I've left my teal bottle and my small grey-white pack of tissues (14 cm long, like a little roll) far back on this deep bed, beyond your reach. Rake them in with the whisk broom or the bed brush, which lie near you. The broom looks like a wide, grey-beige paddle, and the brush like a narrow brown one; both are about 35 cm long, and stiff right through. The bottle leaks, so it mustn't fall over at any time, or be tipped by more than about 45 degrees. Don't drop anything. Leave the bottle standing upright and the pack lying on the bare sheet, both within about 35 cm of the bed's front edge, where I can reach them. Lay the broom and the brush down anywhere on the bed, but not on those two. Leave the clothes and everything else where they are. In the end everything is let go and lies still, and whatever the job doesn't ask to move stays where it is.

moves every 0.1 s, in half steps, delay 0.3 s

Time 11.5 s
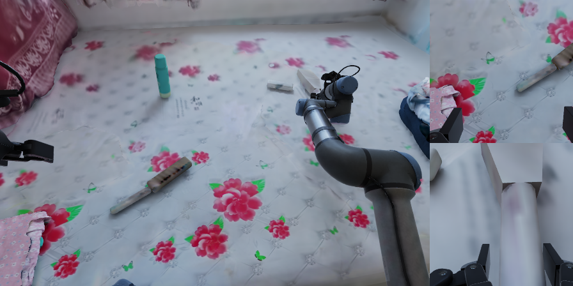C548 R640704514502575566600500498050 L402611334495588547599500510087

R474506504498490499490
R471504502498492499490
R469498501500492500490
R463500499500492500490
R463494499500490500490
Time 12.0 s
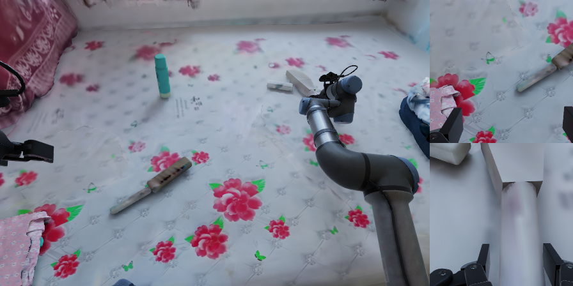C548 R636706514490576564599500515050 L402611334495588547599500510087

R463492499500490500490
R466494498500490500490
R466494498502488501490
R466494498502486501490
R463492499502484501490
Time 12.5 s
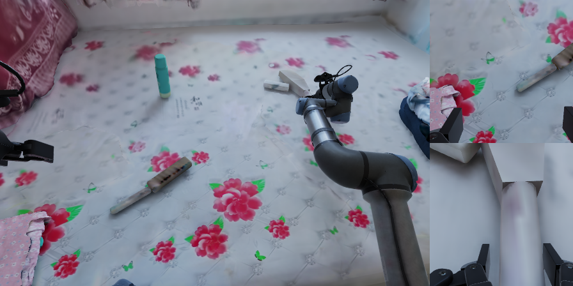C548 R629707513486577562598500522050 L402611334495588547599500510087

R463492499500484500490
R465494500500484500490
R464494497500484500490
R465498495500482500490
R464500493500482500490
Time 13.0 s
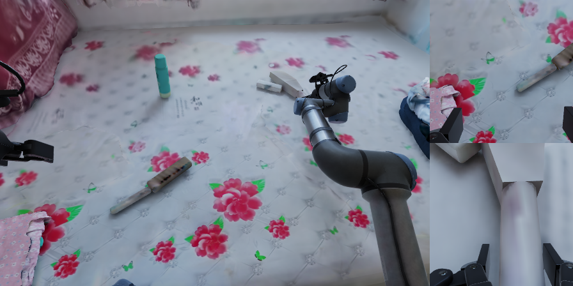C548 R622706513479577561594500533050 L402611334495588547599500510087

R465494495502482501490
R466498493500484500490
R466494493500484500490
R467494492500484500490
R465492491502482501490
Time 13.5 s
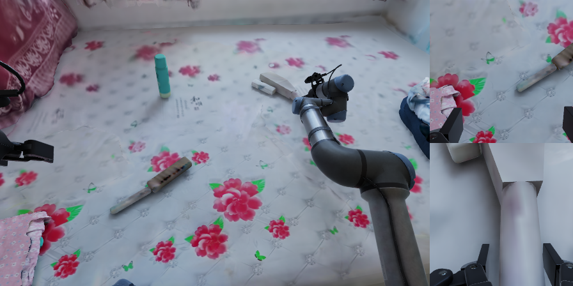C548 R614707512471576557589500545050 L402611334495588547599500510087

R466494489500480500490
R470494493500484500490
R471492491500484500490
R470500489500484500490
R465500484500480500490
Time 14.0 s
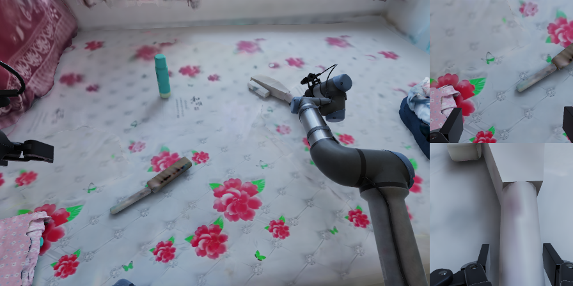C548 R607706509463576553582500557050 L402611334495588547599500510087

R470494489502482501490
R471494487502482501490
R471494487500482500490
R468494483500480500490
R473492488500484500490
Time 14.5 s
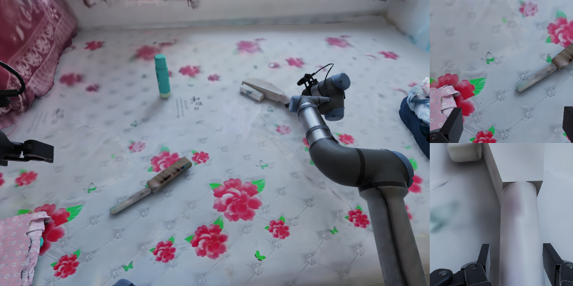C548 R601707507456576548574500567050 L402611334495588547599500510087

R474496484500484500490
R472494483500482500490
R470492480502480501490
R474494484502484501490
R477494483500484500490
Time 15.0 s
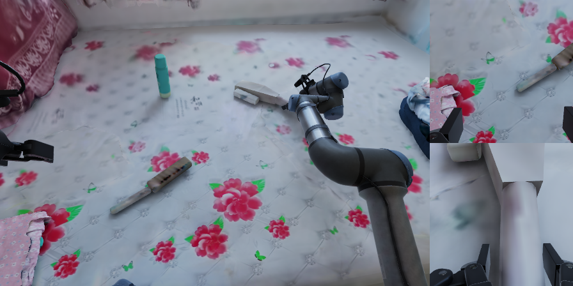C548 R595707503450577541564501577050 L402611334495588547599500510087

R476494480500484500490
R473492477500482500490
R472494474500482500490
R476494480500484500490
R479494479502484501490
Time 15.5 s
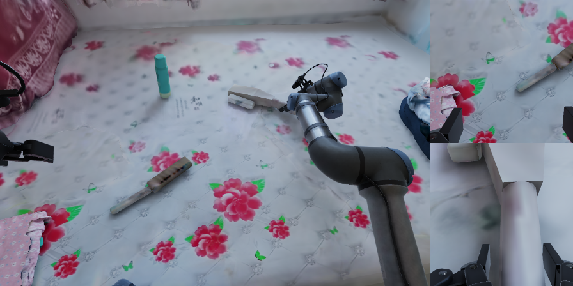C548 R590707499445576534553501585050 L402611334495588547599500510087

R479494478502484501490
R477494472500482500490
R477494472500484500490
R478494475500484500490
R479494473500486500490
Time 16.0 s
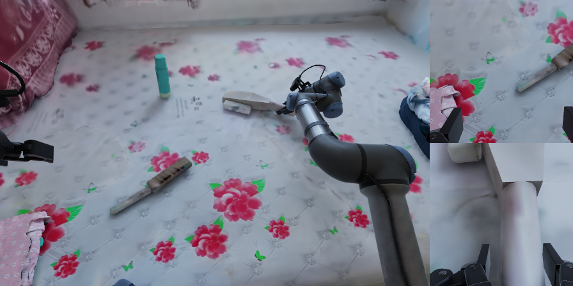C548 R585707494441576526541500591050 L402611334495588547599500510087

R482494472500486500490
R483494470502488501490
R483494470502486501490
R481494469500486500490
R483494470500486500490
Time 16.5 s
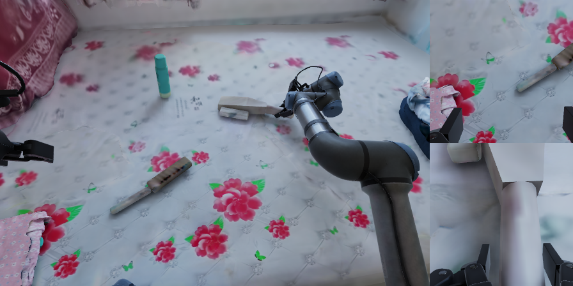C548 R581707487438576519530501595050 L402611334495588547599500510087

R485494469500488500490
R487494470502490501490
R486494467500490500490
R488494468500490500490
R488494468500490500490
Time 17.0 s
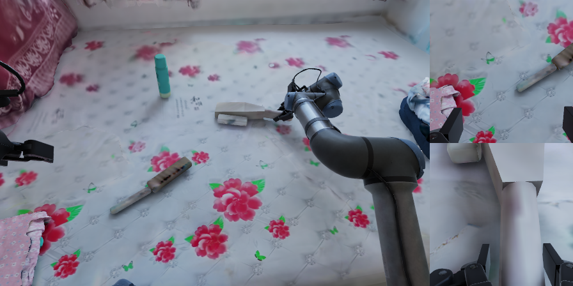C548 R578707481437576513521501598050 L402611334495588547599500510087

R487494470502490501490
R487494470502490501490
R490494469500490500490
R491494467500492500490
R491496467500492500490
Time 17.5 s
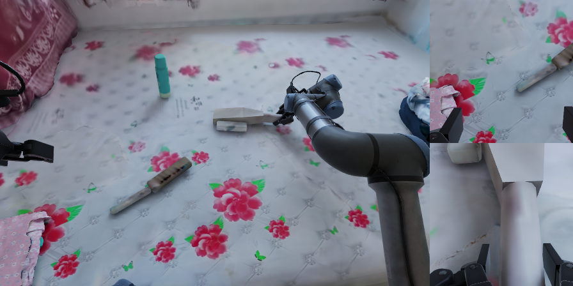C548 R576707473436576508513500599050 L402611334495588547599500510087

R491494467502492501490
R492494470500492500490
R492494468500492500490
R492496468500492500490
R494496464500492500490
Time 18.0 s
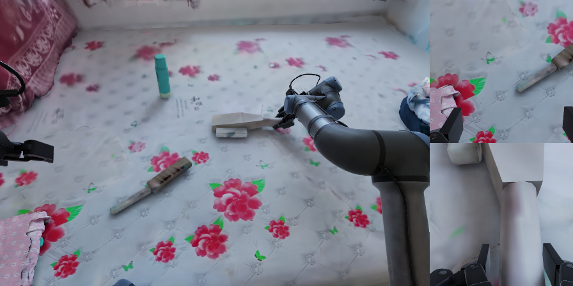C548 R574706466435576504506500600050 L402611334495588547599500510087

R493494466500492500490
R495494467500492500490
R494496469500492500490
R497496468500494500490
R495496467500494500490
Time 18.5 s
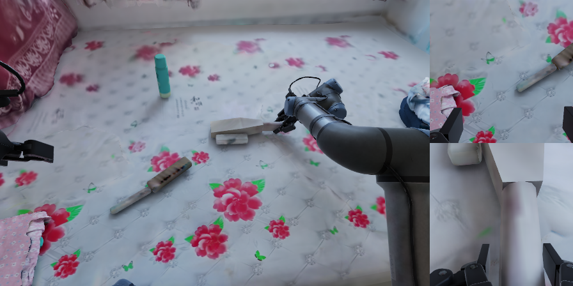C548 R573706459435576500500501600050 L402611334495588547599500510087

R498496466503494499490
R498496466503492499490
R498496466502492501490
R497496468500492500490
R497496468500494500490
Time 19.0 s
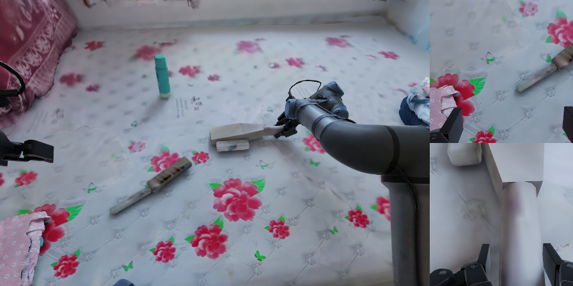C548 R573706451435576497495500600050 L402611334495588547599500510087

R500496467500494500490
R498496466500492500490
R500496467500492500490
R500496467500492500490
R500496467500494500490
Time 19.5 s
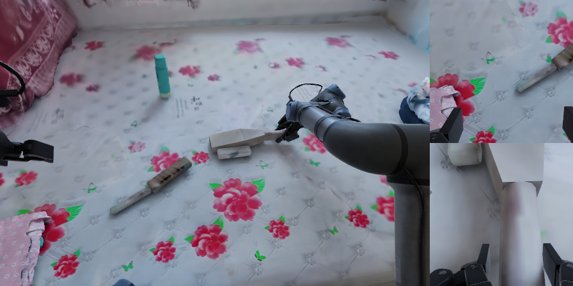C548 R572706444436576493490500599050 L402611334495588547599500510087

R501496468500494500490
R502496466500494500490
R502496466500492500490
R502496466500492500490
R504496467500492500490
